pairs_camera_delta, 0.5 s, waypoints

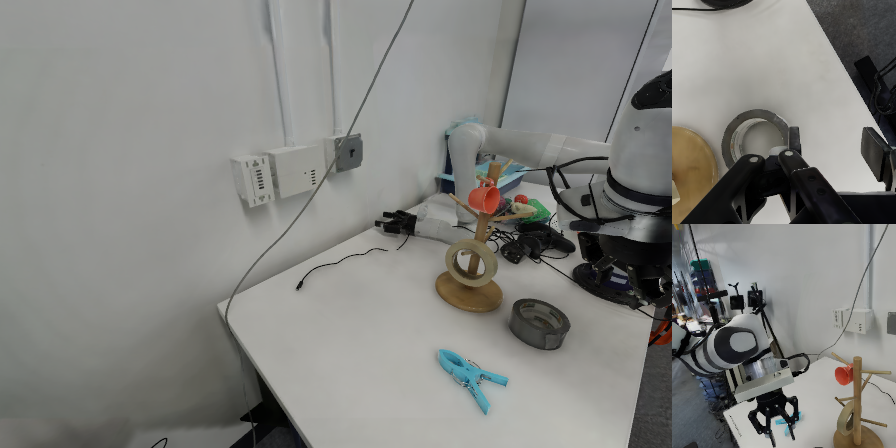R 463 106 445, 43 68 59, 25 54 -80, 48. Camera 513, -5 -89 -45

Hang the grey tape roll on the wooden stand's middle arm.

position x=+1 y=+82 z=+106 rotation rx=-6.3 ry=-23.5 rz=-21.5 grip=-1
